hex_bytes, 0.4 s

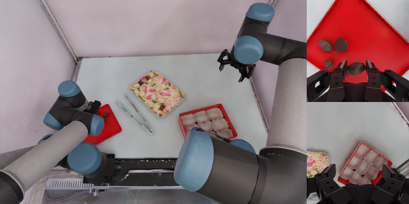R 310 648 516, -1 100 -3, 72 -1 -69, 85. L -367 884 425, -1 100 -1, -33 -1 -94, 34. Camera 960, -4 86 51, 100 4 0

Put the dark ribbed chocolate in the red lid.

8008008008008008000008037F88CD800800800FE9
